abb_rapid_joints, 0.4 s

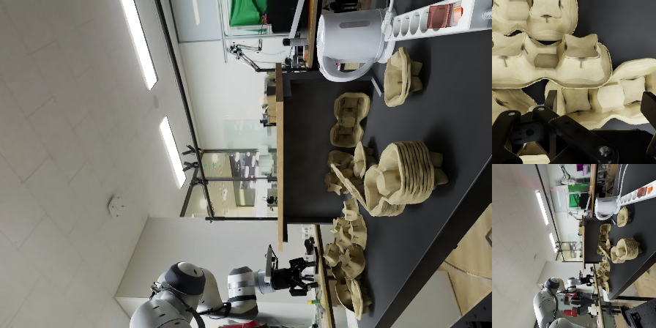R joints 21 45 36 -83 -38 103 -35, 483 448 159, 3 -32 -95, -98 -18 3, 85. Camera -30 -588 298, 73 68 11, 7 9 -99
MoveAbsJ [20.9,45.5,36.2,-83.0,-38.2,103.4,-34.8], vmax, fine, tool0;
g_MoveTo 85.2;

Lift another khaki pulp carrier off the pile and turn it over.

MoveAbsJ [21.7,45.4,36.1,-81.9,-40.5,101.4,-34.5], vmax, fine, tool0;
g_MoveTo 85.7;
